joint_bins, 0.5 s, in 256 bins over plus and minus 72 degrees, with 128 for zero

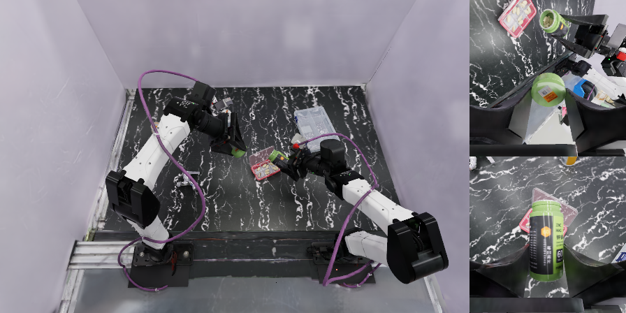R joints 17 67 31 5 -33 -20, 287 -126 119, 52 73 -44, 83 -56 5, 49. L joints -25 96 97 -64 36 -30, 272 48 249, 7 -69 -72, -11 -72 68, 48. Camera -162 48 952, 50 1 -87, -1 -100 -2

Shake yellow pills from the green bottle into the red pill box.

144 116 129 151 113 150 21 115 115 133 118 109 81 11
